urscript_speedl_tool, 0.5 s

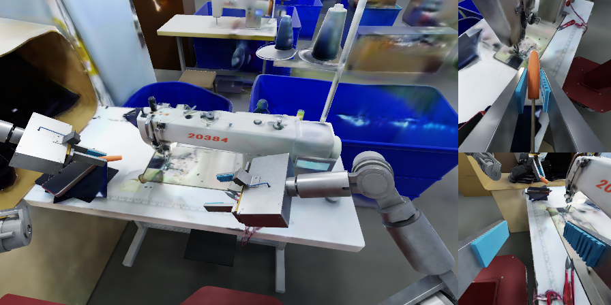R -28 415 282, -85 46 25, 28 0 96, 73. L -354 438 406, 67 70 24, 33 0 -94, 16. Base. Head 9 46. Camera 586, 0 71 70, 100 0 0

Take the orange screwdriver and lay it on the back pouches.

speedl(in_tool([0.000, 0.000, 0.000, 0.00, 0.00, 0.00]), a=5) # right
rq_move(1) # right
speedl(in_tool([0.025, -0.073, 0.026, 0.12, 0.14, -0.21]), a=5) # left
rq_move(253) # left
set_base([0.000, 0.000, 0.002])
set_head([0.00, 0.00])
